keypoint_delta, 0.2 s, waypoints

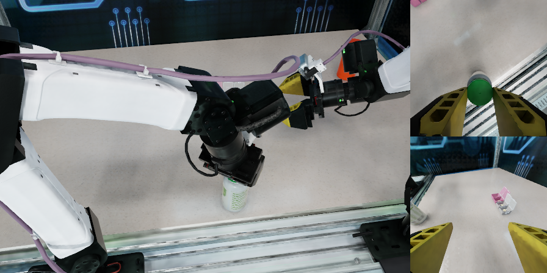R 174 524 644, -93 34 16, 18 2 98, 91. L 56 512 431, 21 91 37, 87 0 -49, 39. Camera 620, 0 70 71, 100 1 0

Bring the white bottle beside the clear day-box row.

R480540477491454488482451498 L496480504493499505517500495
